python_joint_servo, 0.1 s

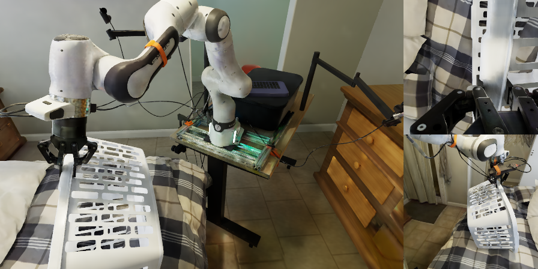R joints -8 18 2 -92 -1 131 -57, 736 -94 444, 34 -5 -94, -74 61 -30, 24. Camera 934 454 900, -69 -43 -59, -53 85 0
arm.servo_j([-0.146, 0.320, 0.027, -1.606, -0.021, 2.284, -0.996])
arm.gripper.move(0.024)

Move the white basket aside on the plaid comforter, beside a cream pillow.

arm.servo_j([-0.167, 0.292, 0.029, -1.484, -0.007, 2.129, -1.015])
arm.gripper.move(0.000)
